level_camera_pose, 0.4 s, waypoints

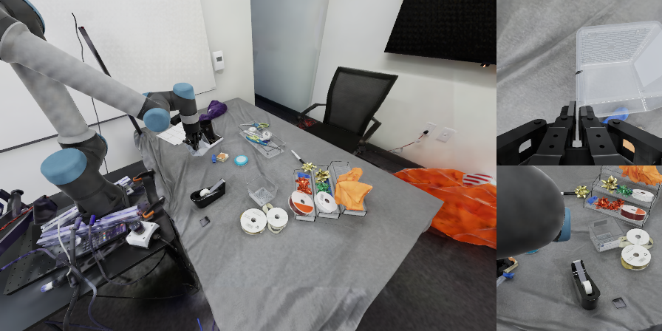R -298 505 718, -12 99 7, 46 -1 89, 3. Camera 627, -4 67 74, 100 6 0
R425626429488599507546499589003

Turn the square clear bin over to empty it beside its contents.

R410626434558577474550492586000
